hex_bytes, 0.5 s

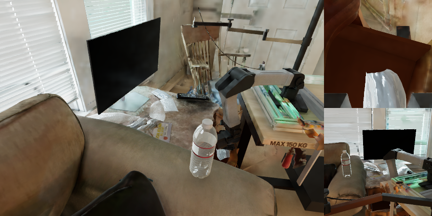R 342 803 792, 1 76 65, 99 8 -11, 23. Camera 638, 0 55 84, 100 0 0

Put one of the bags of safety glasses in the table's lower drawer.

7A280A8677F97F680C52D
